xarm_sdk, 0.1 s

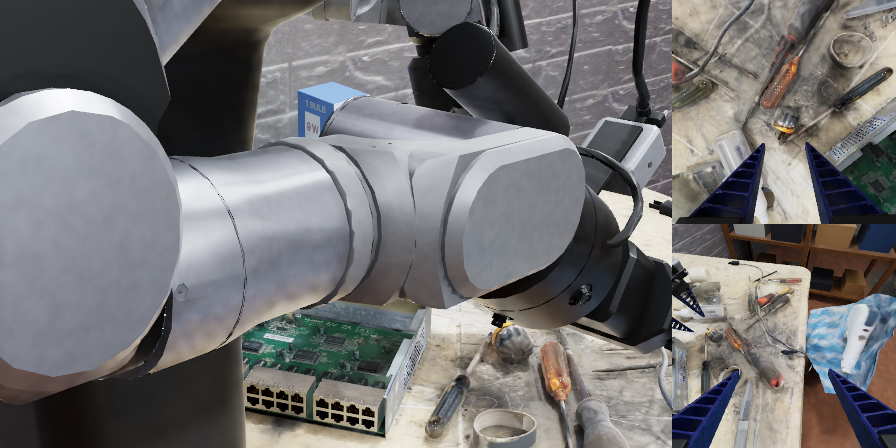R 248 -226 177, 81 11 -57, 16 -99 4, 103. L 374 12 70, 2 -36 -93, -99 13 -7, 47. Camera -301 -571 544, 57 70 -42, 78 -63 0
right.set_servo_cartesian([248.1, -225.9, 177.4, 175.8, -55.2, 12.8])
right.set_gripper_position(850)
left.set_servo_cartesian([374.1, 12.4, 70.0, -175.5, -20.9, -99.2])
left.set_gripper_position(386)

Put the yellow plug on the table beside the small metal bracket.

left.set_servo_cartesian([375.5, 2.4, 49.8, -175.5, -16.2, -102.6])
